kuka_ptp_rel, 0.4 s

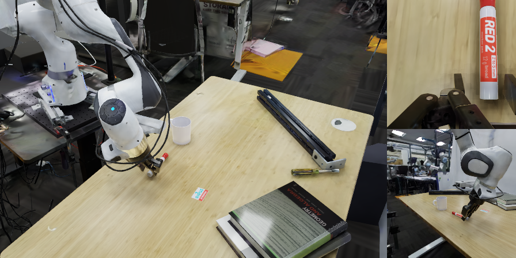R joints -24 39 12 -113 20 135 40, 533 -53 21, -15 41 -90, 95 30 -2, 44. Camera 1253 -630 792, -56 61 -56, 74 67 0

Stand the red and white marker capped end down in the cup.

PTP_REL {A1 -0.09, A2 -0.03, A3 0.07, A4 -0.01, A5 -0.08, A6 0.03, A7 0.06}
GRIP(44.5)
